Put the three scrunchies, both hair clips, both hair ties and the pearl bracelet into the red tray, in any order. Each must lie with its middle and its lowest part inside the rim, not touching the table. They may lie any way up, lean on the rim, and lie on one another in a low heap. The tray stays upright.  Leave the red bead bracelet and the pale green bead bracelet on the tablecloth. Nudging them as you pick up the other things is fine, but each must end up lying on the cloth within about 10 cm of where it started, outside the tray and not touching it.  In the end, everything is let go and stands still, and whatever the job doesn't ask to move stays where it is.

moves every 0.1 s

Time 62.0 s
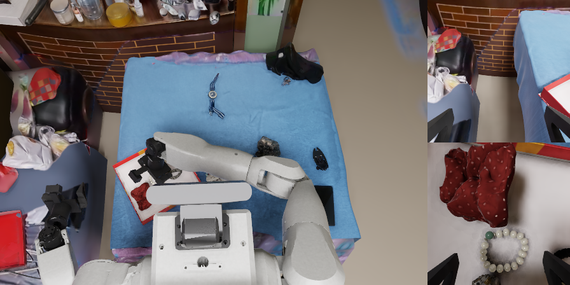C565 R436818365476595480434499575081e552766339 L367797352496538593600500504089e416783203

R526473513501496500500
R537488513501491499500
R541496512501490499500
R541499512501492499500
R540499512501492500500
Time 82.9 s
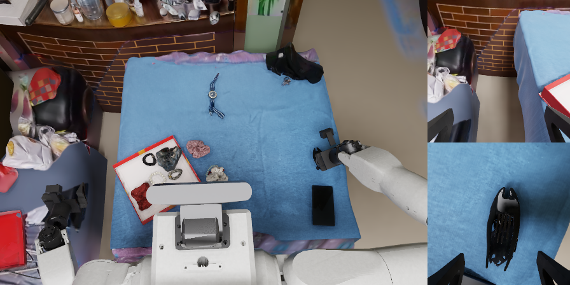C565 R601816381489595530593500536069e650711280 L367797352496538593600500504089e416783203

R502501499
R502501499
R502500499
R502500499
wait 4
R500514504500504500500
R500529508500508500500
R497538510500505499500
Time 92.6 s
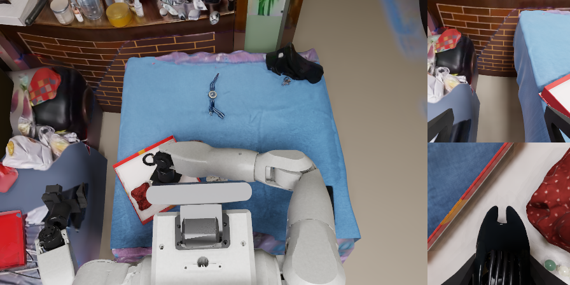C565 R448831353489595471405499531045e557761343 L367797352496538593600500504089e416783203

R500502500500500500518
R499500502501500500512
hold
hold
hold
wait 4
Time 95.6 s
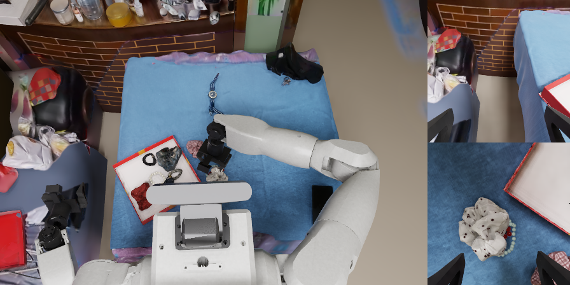C565 R493813372487595473410500543069e597742341 L367797352496538593600500504089e416783203

R508497503
R506497503
R506497503500501500505
R508497503500502500504
R508497503
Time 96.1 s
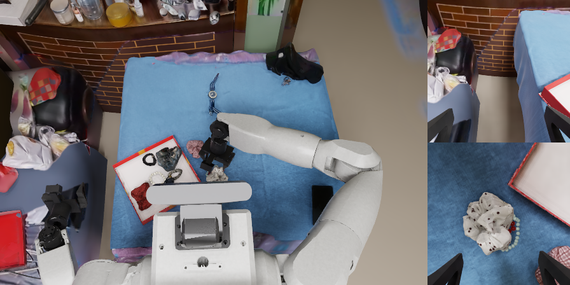C565 R496812373487595473410500544073e598741341 L367797352496538593600500504089e416783203

R506497502
R502497501
R500498501
R500498500
R500498500
R500498500
R500498501
hold
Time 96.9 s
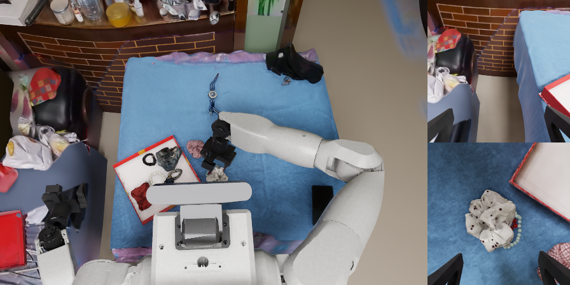C565 R497812374486595473410500544073e599741340 L367797352496538593600500504089e416783203

hold
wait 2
R497514496500498500500
R493528492500496500500
R493537488499497500500
R492541483
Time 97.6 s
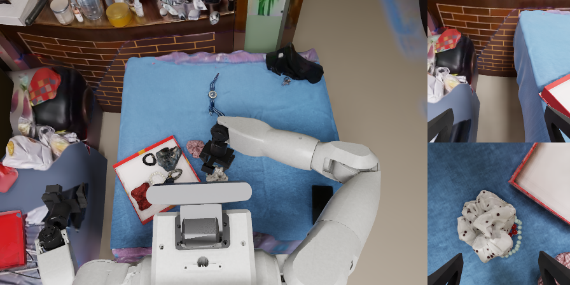C565 R495820372486595473409498542073e597744340 L367797352496538593600500504089e416783203

R495530487
R497517493
R497511496
R497511498
R498509498501499500495e496510495
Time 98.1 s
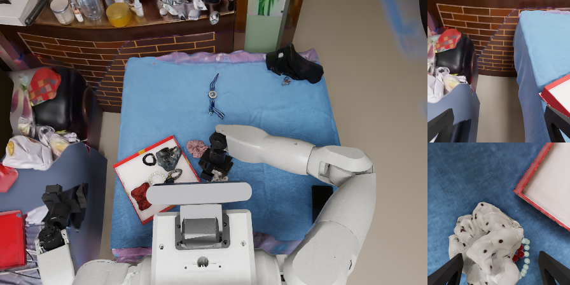C565 R494827370486595473409499541072e595747339 L367797352496538593600500504089e416783203

R498506497500499500495e497509495
R499505495499500500490
R499503497500500499490
R500503498500500499490
R499502498500500500490
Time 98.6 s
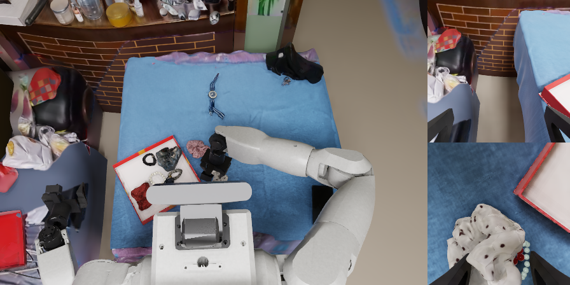C565 R494828369486595473409499541056e595749337 L367797352496538593600500504089e416783203

R499502498500500500490
R500502499500500500490
R500501500500500500490
R500500499500500500490
R500500500500500500490
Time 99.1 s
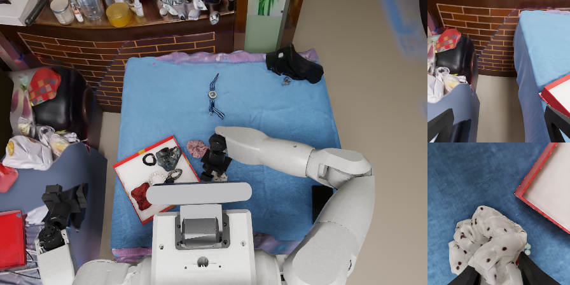C565 R494828369486595473409499541035e595750337 L367797352496538593600500504089e416783203

R500500500500500500490
R500500500500500500490
R500500500500500500495
R500500500500500500495
R500493500500500500495
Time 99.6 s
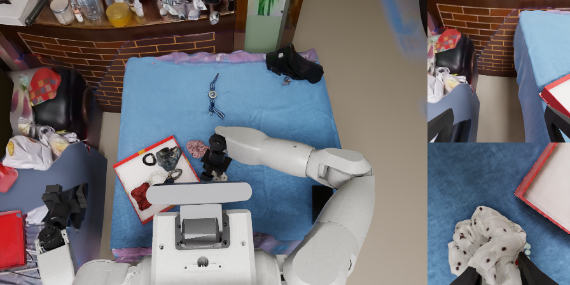C565 R494828369487595473409499541034e595749337 L367797352496538593600500504089e416783203

R500486500500500500505
R500472500
R500459502
R501469507
R502486508
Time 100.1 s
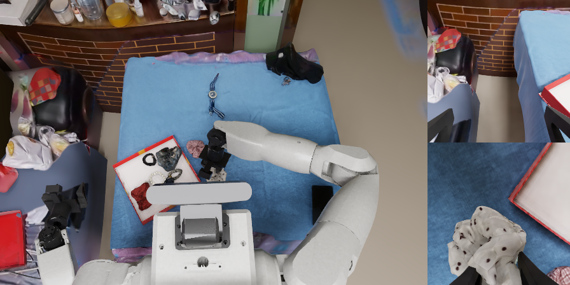C565 R493816369486595473408498540033e597746339 L367797352496538593600500504089e416783203

R502498502
R502502498
hold
hold
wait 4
R488492498500502500500
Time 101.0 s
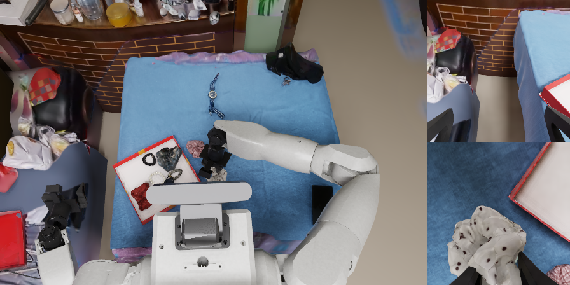C565 R493817369487595473409499542033e596746339 L367797352496538593600500504089e416783203

R476484496500504500500
R466486494500504500500
R457488493500504501500
R457492492500504501500
R458494492500504501500e473501514
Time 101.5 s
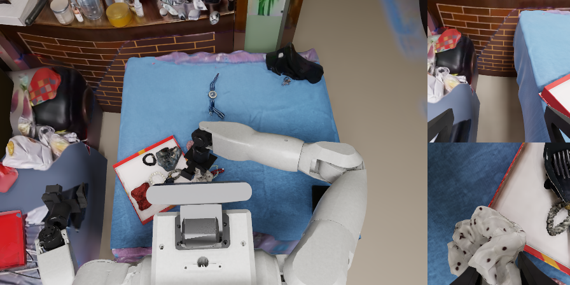C565 R478812365485595474414500550033e587748343 L367797352496538593600500504089e416783203

R460495494500505501500e473500513
R461494495501505500500
R471507496501503501500
R482518498
R490522498
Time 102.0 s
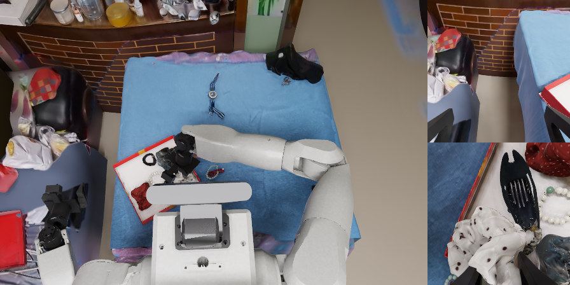C565 R464814363481595476417498556033e577750346 L367797352496538593600500504089e416783203

R498523497
R498518497
R497513499
R497510499
R498508499
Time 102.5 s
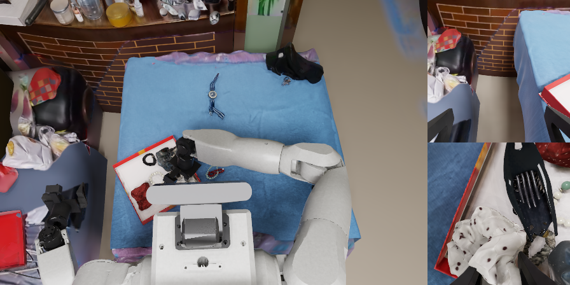C565 R464822363482595475417499556033e576753344 L367797352496538593600500504089e416783203

R499508499
R499509498
R498509498
R498508498
R498504499500500500533e497507496
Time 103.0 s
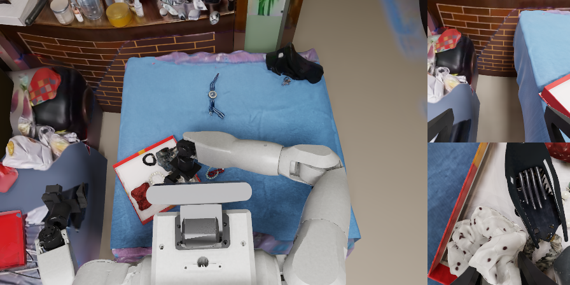C565 R464825363482595475417499556033e575754344 L367797352496538593600500504089e416783203

R498502499500500500533e498506496
R498501497500500500521
R498501499
hold
R498500499
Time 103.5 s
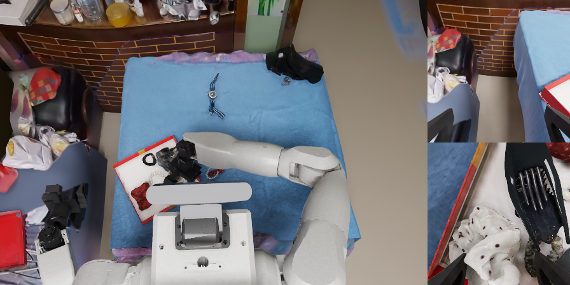C565 R464826363482595475417499556065e575755343 L367797352496538593600500504089e416783203

hold
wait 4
R500485501
R501470501
R506467512500508500506
R512469527501516501506
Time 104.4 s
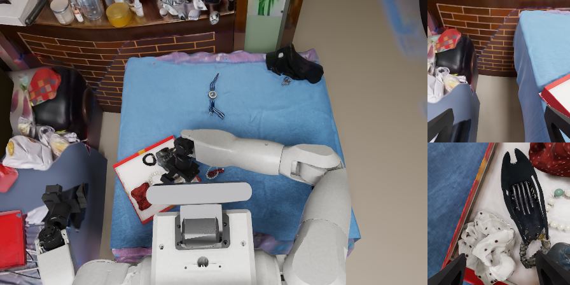C565 R463817364480595476421499561068e576753344 L367797352496538593600500504089e416783203

R522486536501520500510
R525498534500521499507
R522503529500521499507
R519504524499520500500
R518504523499520500505
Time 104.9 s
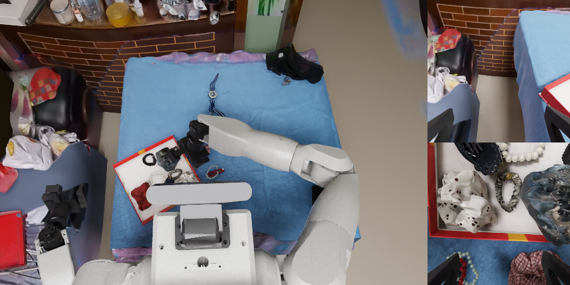C565 R472814380473595486448498585079e583753341 L367797352496538593600500504089e416783203

R519503526499520500500
R520503528499520500505e510500495
R518503525499518500500e508500496
R514502518500512500500
R510501514500510500500
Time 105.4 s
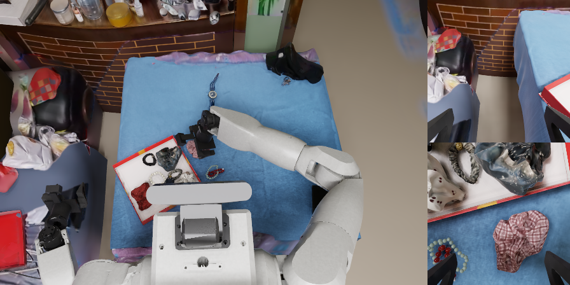C565 R478815392470595494474498597084e586754339 L367797352496538593600500504089e416783203

R509502512499510500500
R508502510499509500500
R508502510500508500500
R507501507499506500500
R506501505499504500500
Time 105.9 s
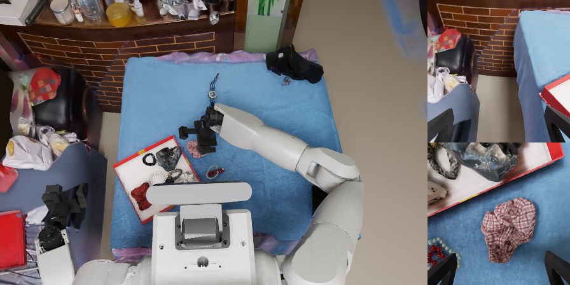C565 R481815397469595498487498599084e587755338 L367797352496538593600500504089e416783203

R505501506500504500505
R505501506500505500505
R506501506499505500500
R505501505499504500500
R504500504
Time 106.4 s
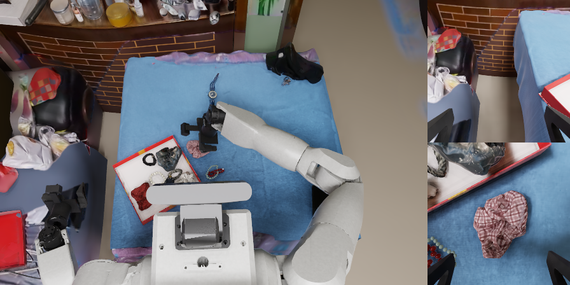C565 R482815400470595499493498600089e587756337 L367797352496538593600500504089e416783203

R502500501
hold
hold
hold
hold
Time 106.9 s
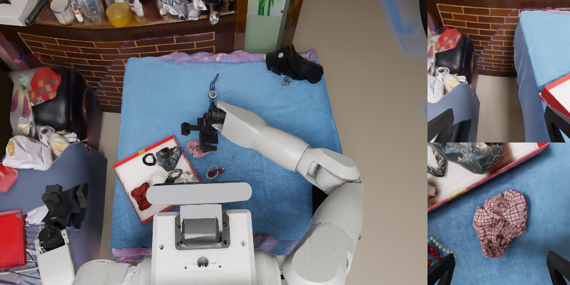C565 R483815400470595499494499600089e587756337 L367797352496538593600500504089e416783203

hold
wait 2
R496514501
R492529500
R490538499
R484539493
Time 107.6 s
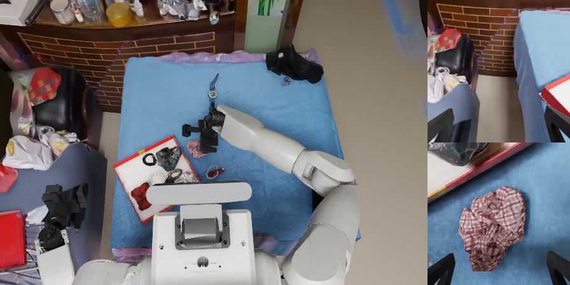C565 R482826402470595500496499600089e584759336 L367797352496538593600500504089e416783203

R487525494
R492511498
R496506501
R496505503
R497507502
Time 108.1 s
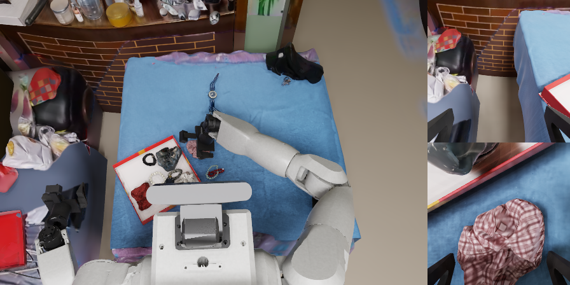C565 R479832400470595499495499600089e580763335 L367797352496538593600500504089e416783203

R496505501
R496504499
R496503500
R498502500501500500495
R498501501501500500495
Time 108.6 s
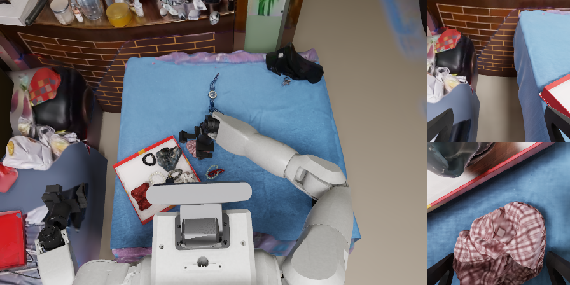C565 R478834400469595500495499600086e579763335 L367797352496538593600500504089e416783203

R499501499500499500490
R499500499500499500490
R498499500500499500490
R499500500500499500490
R498499500500500500490
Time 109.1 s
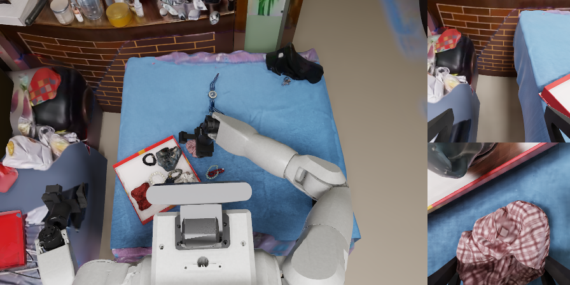C565 R478834400469595499495499600071e579764334 L367797352496538593600500504089e416783203

R499499501500500500490
R499500500500500500495
R500500500500500500495
R501493500500500500495
R500486501500500500505
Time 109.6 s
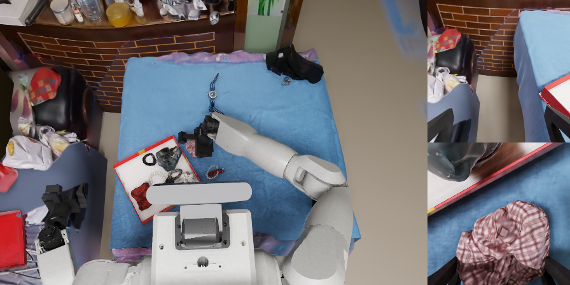C565 R478834400469595499495500600071e579764334 L367797352496538593600500504089e416783203

R500472501
R501459503
R503469505
R503486506e507490506
R502499501e503495503
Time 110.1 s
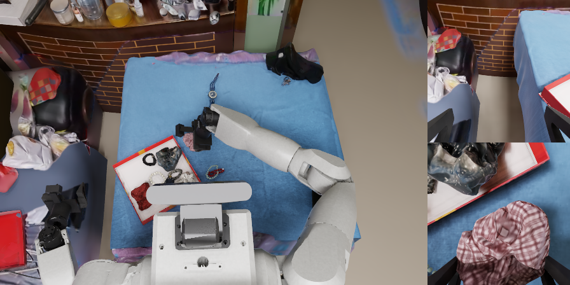C565 R476821401468595500494498600071e581759338 L367797352496538593600500504089e416783203

R502503497
R502501499
hold
hold
hold
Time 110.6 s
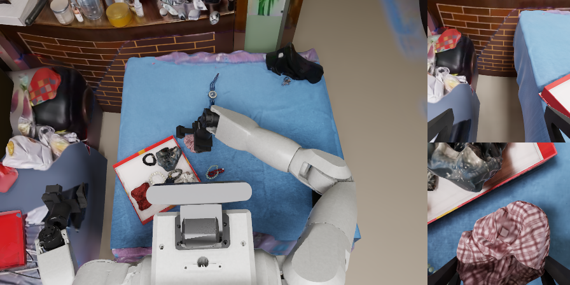C565 R477822400469595500494499600071e581758338 L367797352496538593600500504089e416783203

hold
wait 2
R485486494500497500500
R471473488500495500500
R463472488501492500500
R457476489502490501500
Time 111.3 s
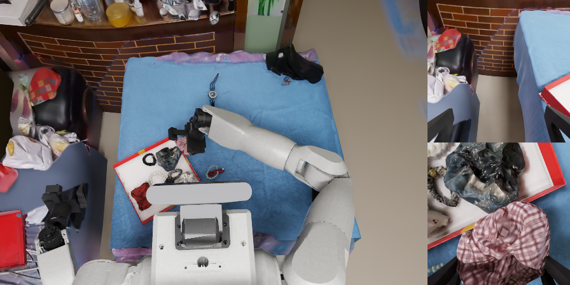C565 R469815395470595496488501599071e578756341 L367797352496538593600500504089e416783203

R460487490502490501500
R462495487501490500500
R463499487501491500500
R462498487501491500500
R462496489501491501500e472493512
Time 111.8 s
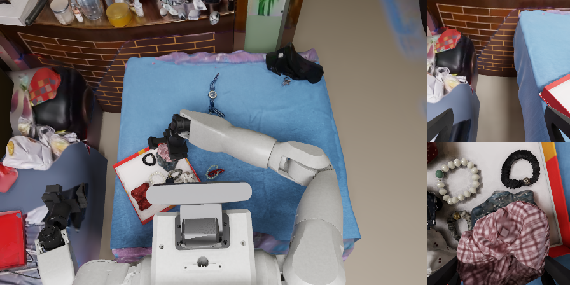C565 R452815387471595491473500596071e565755345 L367797352496538593600500504089e416783203

R462494490501492501500
R462495490501492500500
R461497488501491500500
R461498487501490500500
R462501487501491500500
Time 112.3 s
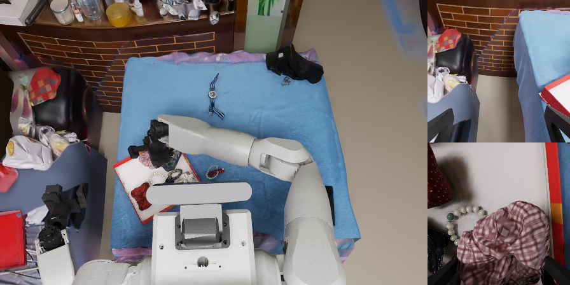C565 R435815380472595487460500591071e551754349 L367797352496538593600500504089e416783203

R462504488502492500500
R463505488501492501500
R466511488501492501500
R471515490501492500500
R481512493501494499500e479498500
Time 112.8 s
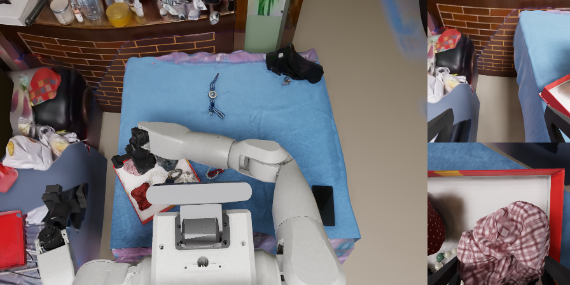C565 R420820375473595485448499586071e537754348 L367797352496538593600500504089e416783203

R489514495
R492513498
R495514501
R496513499
R496511498
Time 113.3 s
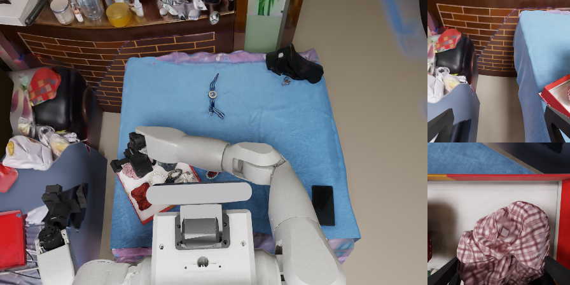C565 R418827374474595485448499585071e532755346 L367797352496538593600500504089e416783203

R495506497
R496505497
R497504499
R499506500
R499508500
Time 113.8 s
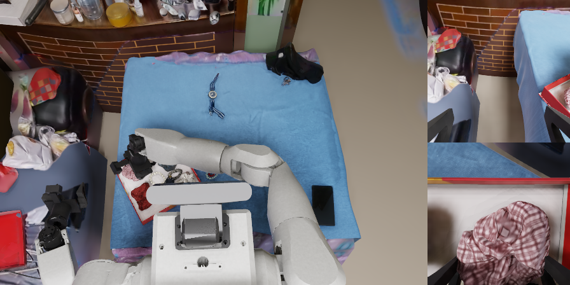C565 R417829374474595484447499585071e531756346 L367797352496538593600500504089e416783203

R499508499
R499505499500500500519
R498501499500500500519
R498499500501499500512
R498499499
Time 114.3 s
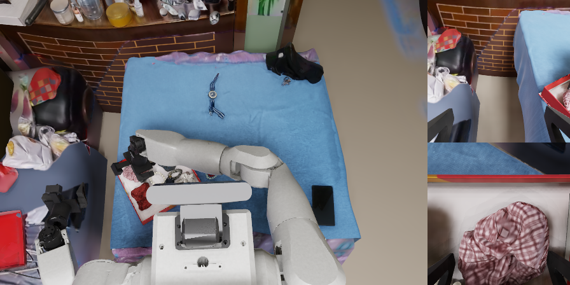C565 R417831373474595484448500585088e531757345 L367797352496538593600500504089e416783203

R498499500
hold
hold
hold
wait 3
R500478500
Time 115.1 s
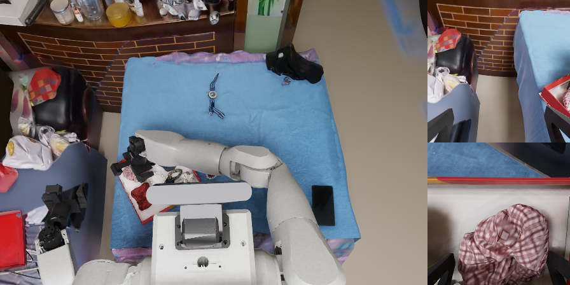C565 R417831373474595484447499585088e531756345 L367797352496538593600500504089e416783203

R500455500
R499440502
R499436508
R502455507
R504472504
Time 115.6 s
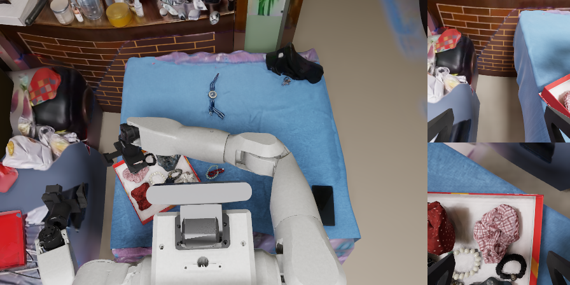C565 R415806373473595486446497584088e534747352 L367797352496538593600500504089e416783203

R503489500
R503498499
R502500500
hold
hold
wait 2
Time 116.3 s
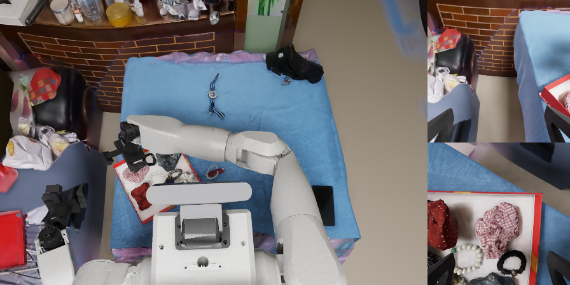C565 R416804373474595485446498584088e535746352 L367797352496538593600500504089e416783203

hold
hold
hold
hold
hold
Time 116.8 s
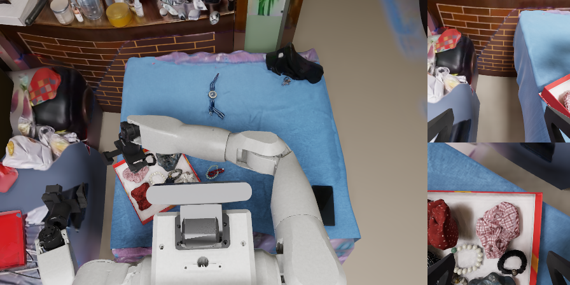C565 R416804373474595485447498584088e535746352 L367797352496538593600500504089e416783203

hold
hold
hold
hold
hold
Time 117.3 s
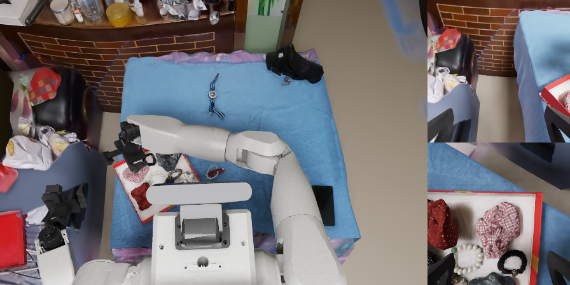C565 R416804373474595485447498584088e535746352 L367797352496538593600500504089e416783203

hold
hold
hold
hold
hold
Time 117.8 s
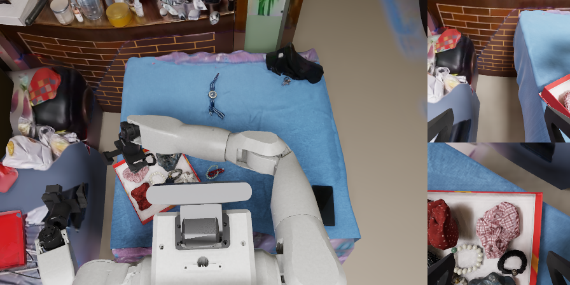C565 R416804373474595485447498584088e535746352 L367797352496538593600500504089e416783203

done
